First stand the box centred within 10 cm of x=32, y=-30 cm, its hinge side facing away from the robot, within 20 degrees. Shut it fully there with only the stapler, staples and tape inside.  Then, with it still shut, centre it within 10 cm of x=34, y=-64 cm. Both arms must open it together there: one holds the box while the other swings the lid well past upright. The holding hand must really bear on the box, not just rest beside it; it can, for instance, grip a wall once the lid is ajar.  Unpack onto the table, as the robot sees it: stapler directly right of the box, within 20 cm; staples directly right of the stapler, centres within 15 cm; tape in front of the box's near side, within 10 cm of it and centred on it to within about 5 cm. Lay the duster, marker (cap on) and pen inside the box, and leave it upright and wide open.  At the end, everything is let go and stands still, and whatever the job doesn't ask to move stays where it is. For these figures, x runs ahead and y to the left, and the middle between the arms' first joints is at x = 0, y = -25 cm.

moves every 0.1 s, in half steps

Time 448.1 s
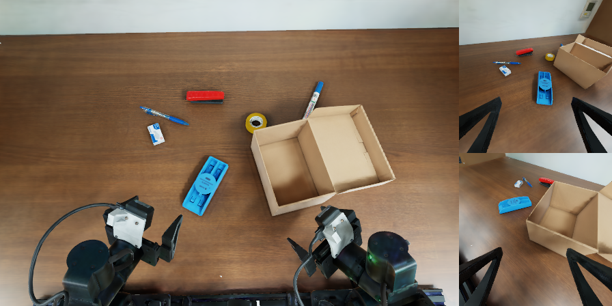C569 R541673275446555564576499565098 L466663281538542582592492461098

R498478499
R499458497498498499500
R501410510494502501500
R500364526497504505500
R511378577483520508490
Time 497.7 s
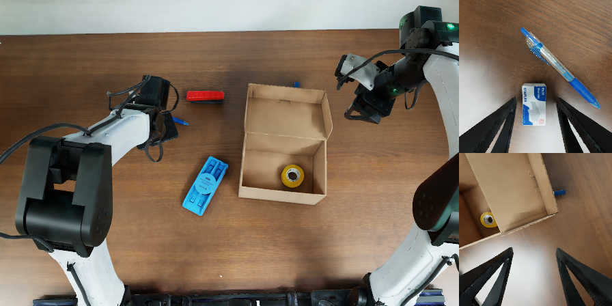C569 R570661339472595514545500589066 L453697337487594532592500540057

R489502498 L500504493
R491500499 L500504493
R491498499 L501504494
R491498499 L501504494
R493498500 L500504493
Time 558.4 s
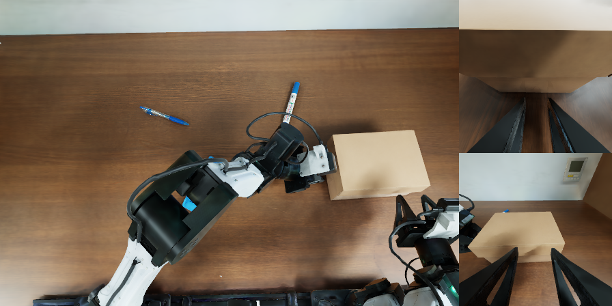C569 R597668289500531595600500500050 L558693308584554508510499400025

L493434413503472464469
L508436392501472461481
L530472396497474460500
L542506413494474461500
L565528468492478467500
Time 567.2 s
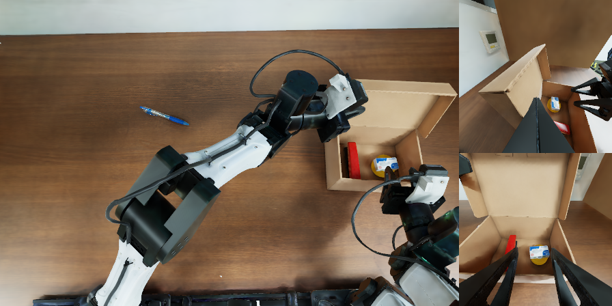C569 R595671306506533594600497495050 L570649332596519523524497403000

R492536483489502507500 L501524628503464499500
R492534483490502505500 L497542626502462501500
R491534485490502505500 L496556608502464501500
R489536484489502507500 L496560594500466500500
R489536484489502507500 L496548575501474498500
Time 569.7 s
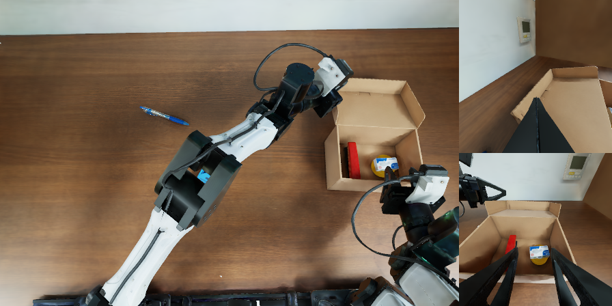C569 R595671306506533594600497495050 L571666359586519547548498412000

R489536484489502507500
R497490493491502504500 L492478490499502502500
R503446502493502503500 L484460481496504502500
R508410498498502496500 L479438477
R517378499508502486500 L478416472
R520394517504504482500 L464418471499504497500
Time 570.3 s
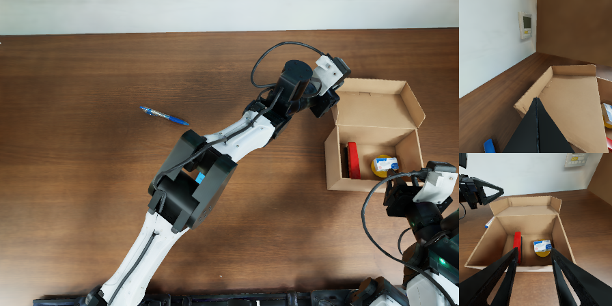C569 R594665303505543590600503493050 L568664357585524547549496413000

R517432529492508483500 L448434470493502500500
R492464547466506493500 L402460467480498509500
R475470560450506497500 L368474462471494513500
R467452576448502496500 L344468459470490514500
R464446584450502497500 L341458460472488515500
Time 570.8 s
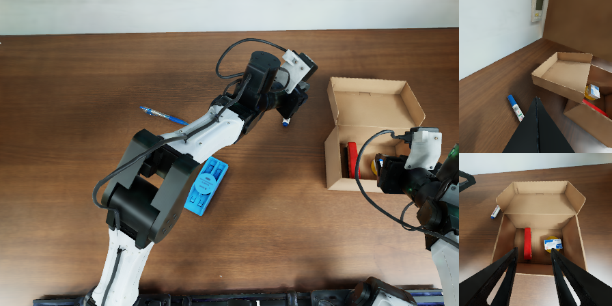C569 R585663311497573568600505499050 L543664353578543546556485419000

R462456587454500497500 L343458456475488517500
R460470586460498501500 L349464455478488517500
R476504561478500498500 L346474456479486518500
R491532537497502498500 L345482458478484520500
R501524517 L344484459479480522500
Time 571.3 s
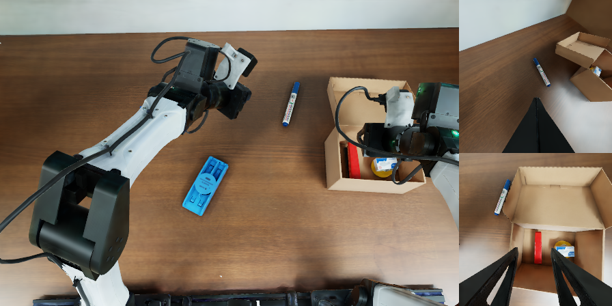C569 R578664322493588548600506502050 L512662348564564544570476433000

R500514504 L343484461481478523500
R500504504 L343476468487476525500
R500498507 L342468474490476524500
R500498507 L342472474490476527500
R500498507 L342472477492476528500
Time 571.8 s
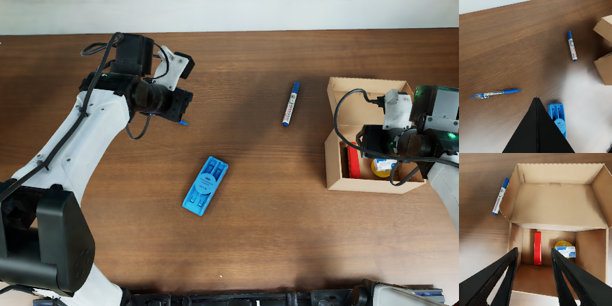C569 R579666322494587548600506502050 L473662340540583538587477457000

R500500504 L343466480495474530500
L340464480495472530500
L341472479494472532500
L339484478492472532500
L356486478494474529500
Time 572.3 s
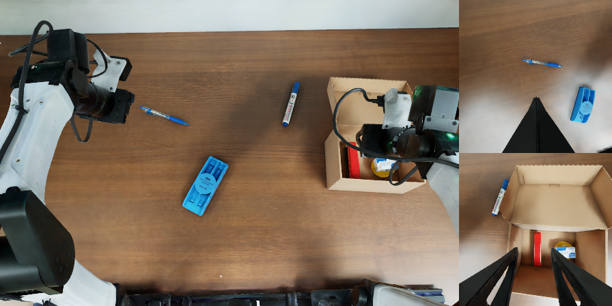C569 R578666322495587549600506501050 L440661335516593533598490481000

L370488482493478526500
L412492490497484517500
L443498500501488510500
L477504500500494504500
L492502502
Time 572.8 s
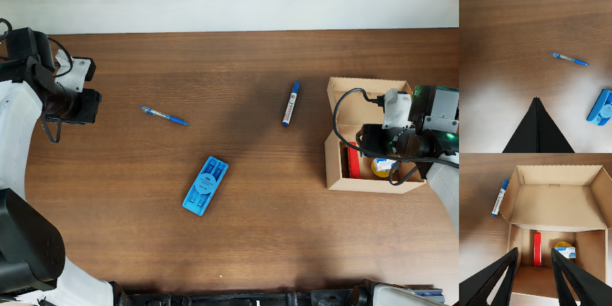C569 R578666322495587549600506501050 L424660333504595532600498493000

L498500503
hold
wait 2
R496514510502492501500
R496528518501486503500
R496566514499488502500
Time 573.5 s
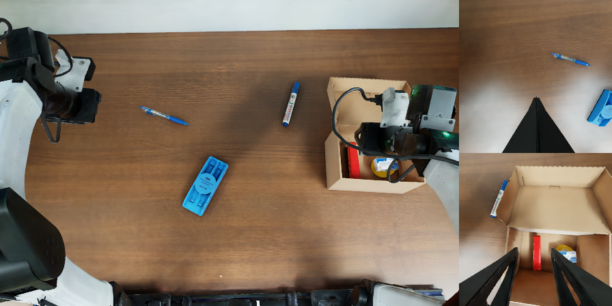C569 R579669325494586550600505503050 L424660333504595532600499493000

R496592507499490502500
R497600493496492502500
R497592489495494504500
R495574492498494503500
R497566493498496503500
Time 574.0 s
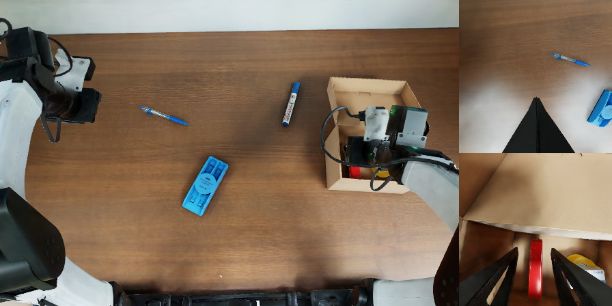C569 R578688325493587550600505505050 L424660334503595532600499493000

R500550493496498502500
R500536493496500500500
R501516498
R503506499
R504502500
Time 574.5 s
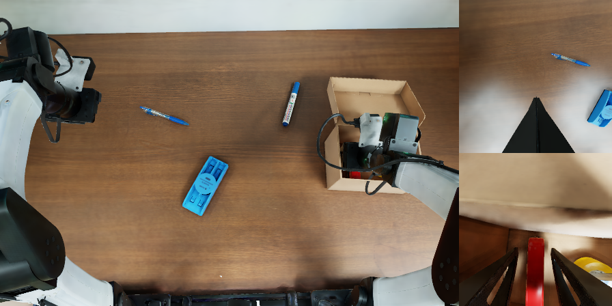C569 R578694324493587548600506505050 L424660334503595532600499493000

R503500499
hold
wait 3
R503498499500500500460
R503498499500500500460
R502498501500500500480
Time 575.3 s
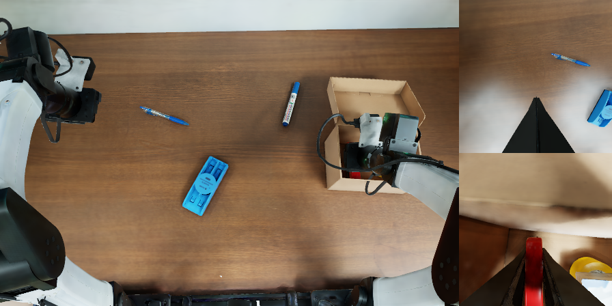C569 R578694324493587548600506505022 L424660334503595532600499493000

R500500500500500500488
R502476508504500500488
R504450517507500500488
R502424515507500500490
R504396524513500499490
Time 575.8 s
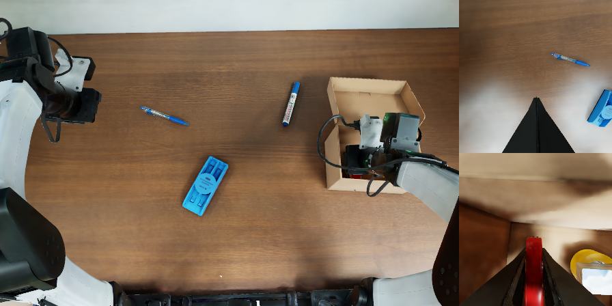C569 R577692321492590543600507504021 L424660334503595532600499493000

R506350532518500497490
R505320529518498497490
R518302532522498495490
R530300535525496494490
R576348533519498493490
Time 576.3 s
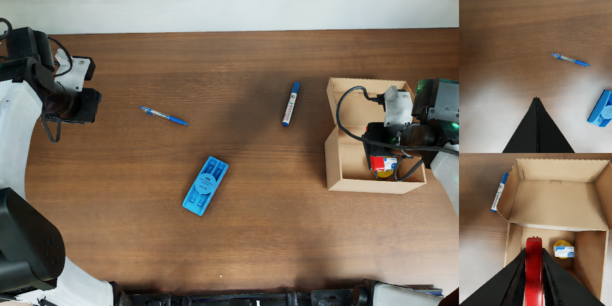C569 R581663323493589544600506504021 L424660334503595532600499493000

R612392532514498492490
R638430527511498493490
R642454525507498493490
R643458523509498494490
R644454526510498492490
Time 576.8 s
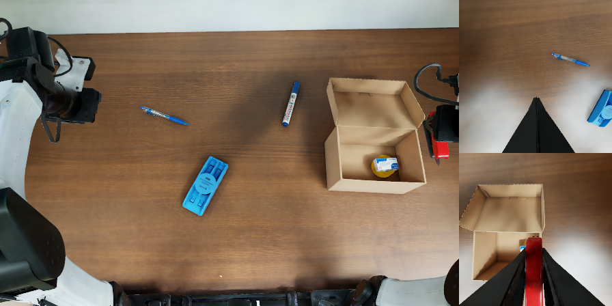C569 R611654325501589545600502495021 L424660334503595532600499493000

R636476528513498491490
R626504529514500490490
R575558519510498495490
R533594511506496501490
R496618500501494506490
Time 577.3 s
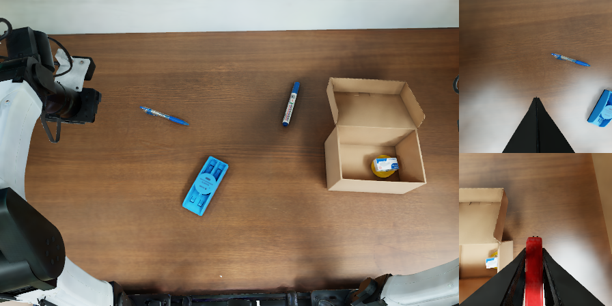C569 R632664329508587549600496492021 L424660334503595532600499493000

R487630494497496508490
R489626495497496508490
R490620496500496507490
R490596496500496507490
R487574494500496507490
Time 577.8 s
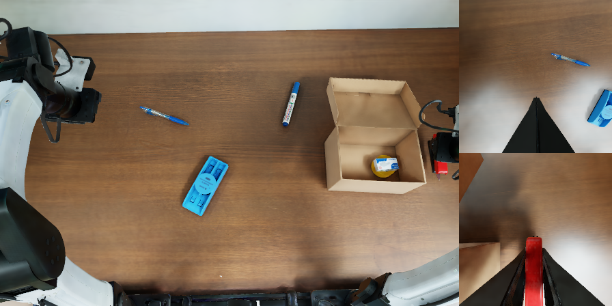C569 R630689327505588547600498492021 L424660334503595532600499493000

R490540501501496506490
R490522505502496504490
R491510506503496502490
R491506506503496502490
R492504505
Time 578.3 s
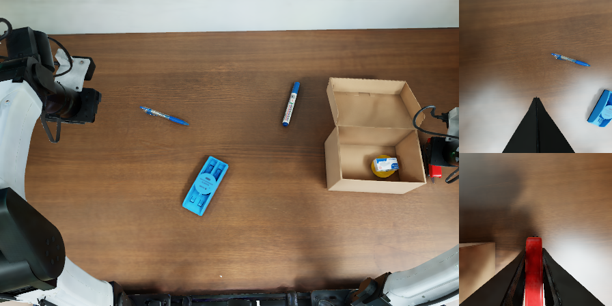C569 R630693327505588547600498492021 L424660334503595533600499493000

R495504504
R495504504
R492504505
R493502503
R496500502
R496500502
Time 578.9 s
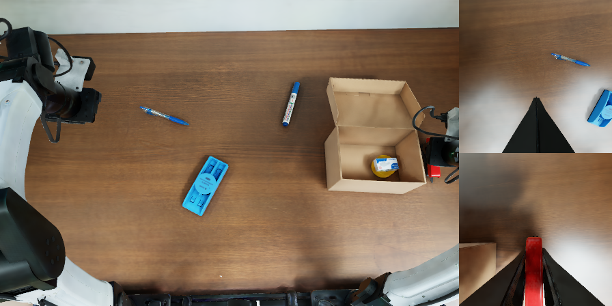C569 R629694327504588548600499493021 L424660334503595533600499493000

hold
hold
hold
hold
R500498500500500500523
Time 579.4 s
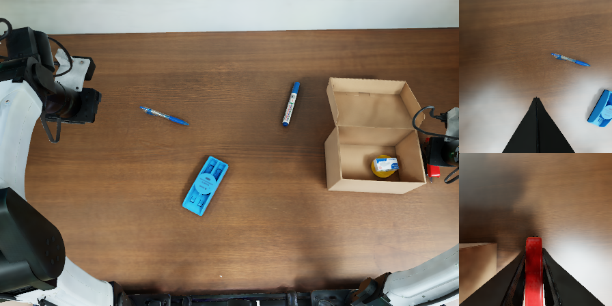C569 R629694327503588548600500494025 L424660334503595532600499493000

R502498501500500500523
R500498500500500500515
R501500498
R504464505504500498500
R510428511505500496500
R509378508504508498500
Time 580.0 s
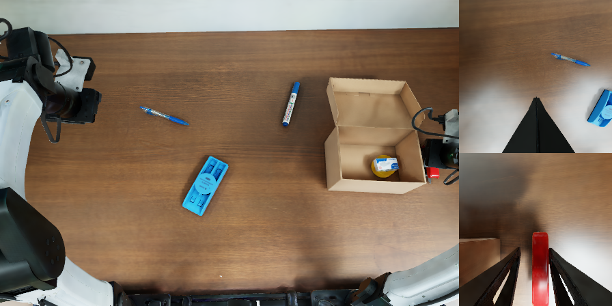C569 R627693325499590544600504494043 L424660334503595532600499493000

R520326517510514492500
R514306518509540494500
R496320510501566498500
R477368500494582506500
R472402492492592509500
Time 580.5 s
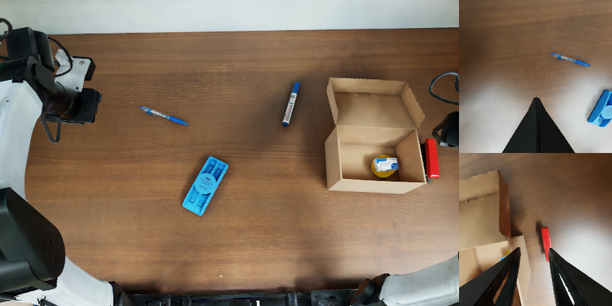C569 R622668325505592538595507470043 L424660334503595532600499493000

R475424484493598507500
R477430483495600504500
R476430485498600499506
R475428487500602496506
R473432486501602494505
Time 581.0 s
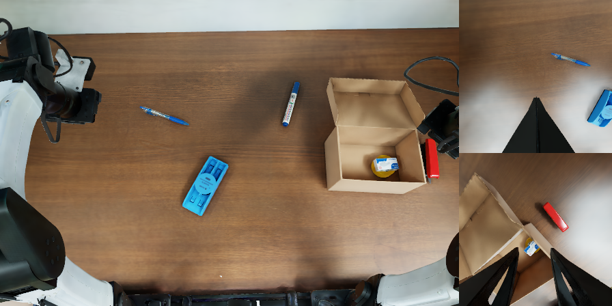C569 R611664321513597518566505425049 L424660334503595532600499493000

R475436487504602490500
R475442487504602486500
R474450489505600484500
R475482487502590482500
R475514484500580481500
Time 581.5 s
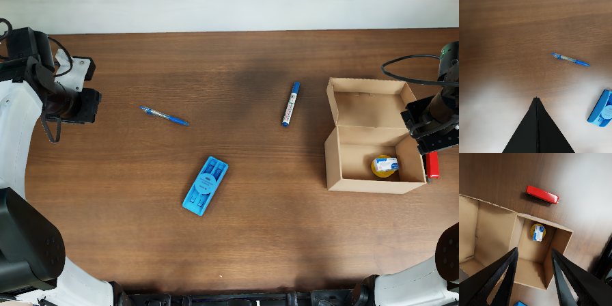C569 R601659319521598505524500403050 L424660334503595532600499493000

R489534488499550487500
R503546488495526492500
R514532490497512493500
R514514492497508493500
R514500492498506492500
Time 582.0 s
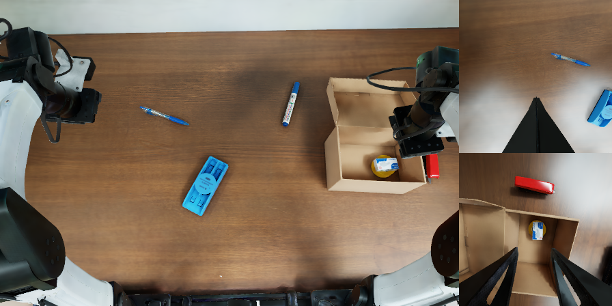C569 R598666318522597500508498400050 L424660334503595532600499493000

R515496495500506493500
R515496495500506493500
R513496494498506492500
R513496494500506493500
R512496496499504494500
R508498495
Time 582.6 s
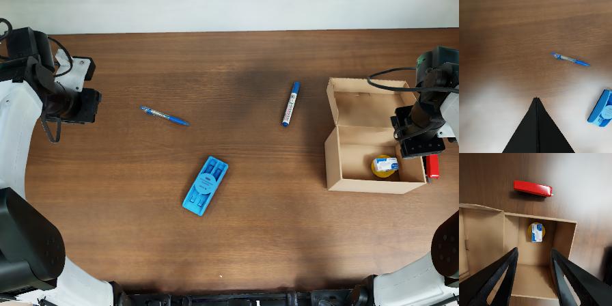C569 R599666317525597499506497400050 L424660334503595532600499493000

R504498498
hold
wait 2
R500512500
R502526501
R505560496500498500500
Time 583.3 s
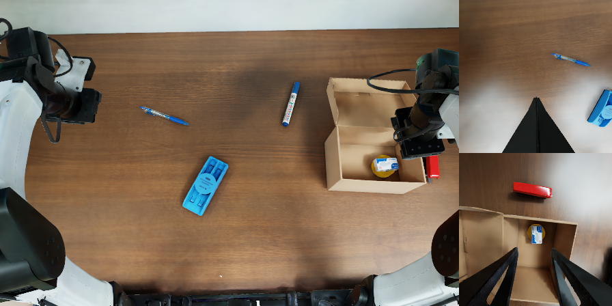C569 R600668318526597500506498400050 L424660334503595532600499493000

R507586493
R507596485494496501500
R504592486493496503500
R499578490494494501500
R498570492494494501500
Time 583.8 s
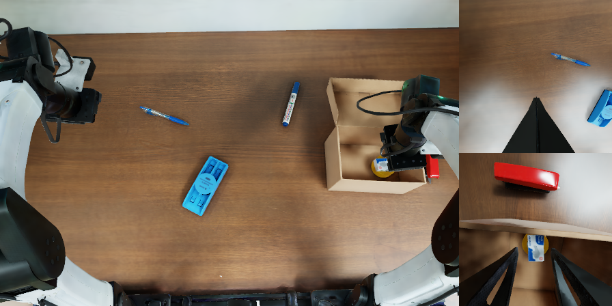C569 R601686316526597500504499400050 L424660334503595532600499493000

R493550496494496501500
R490536496
R490520501
R492512502
R494508501
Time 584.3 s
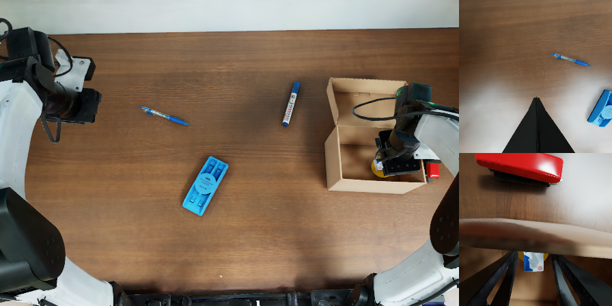C569 R601691315526597498504497400050 L424660334503595532600499493000

R494508501
R494508501
R493506500
R494504501
R496502502
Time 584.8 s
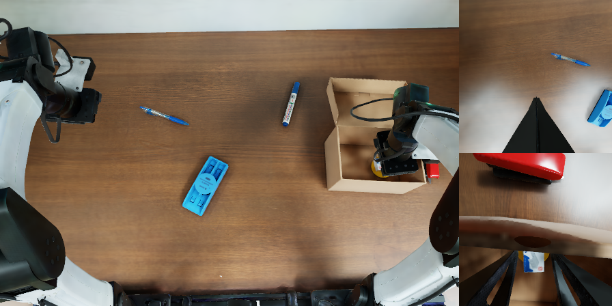C569 R600692315525597498505496400050 L424660334503595532600499493000

hold
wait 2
R498504499502498489495
R497510498503498476495
R498506496501500479500
R497504489499504490500
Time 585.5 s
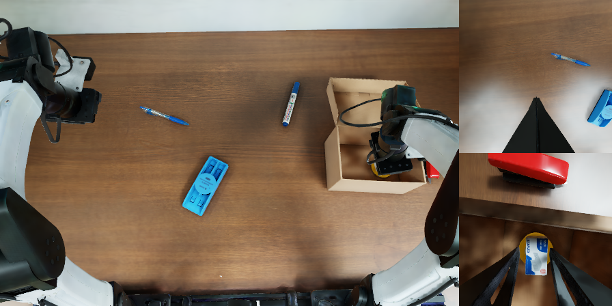C569 R600692317536593500508498400046 L424660334503595532600499493000

R497504489
R496506491
R496504491
R496504491
R496504491
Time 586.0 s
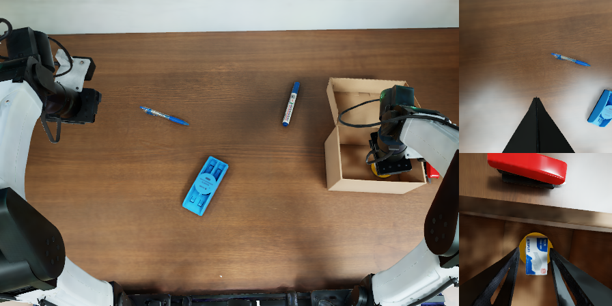C569 R600692317536593500507498400046 L424660334503595532600499493000

R498504492
R498504492499502502468
R498502492499502502468
R497504489496502502484
R496506488496500502485
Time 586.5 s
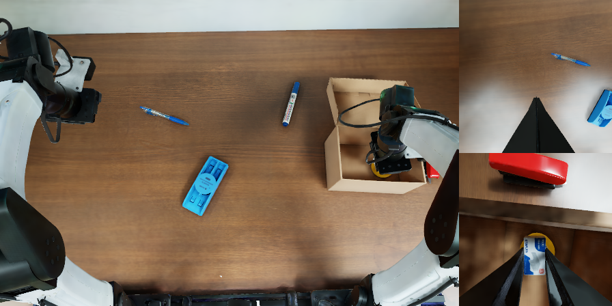C569 R600692317536593501506499400030 L424660334503595532600499493000

R499474497502500501485
R501440506504500500490
R500408504
R503376525514500500490
R510332544523498498490
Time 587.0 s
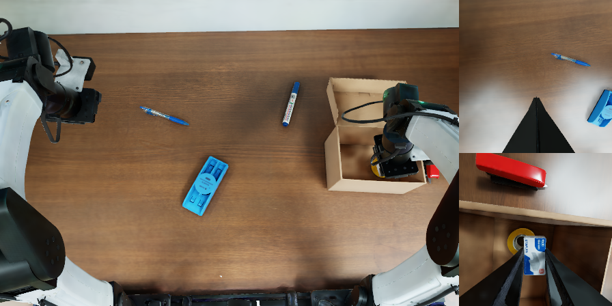C569 R599684311535593492506489401030 L424660334503595532600499493000

R512308545523494498490
R550334548521492501490
R589372551518488502490
R633426548515488502490
R653466546510486499490
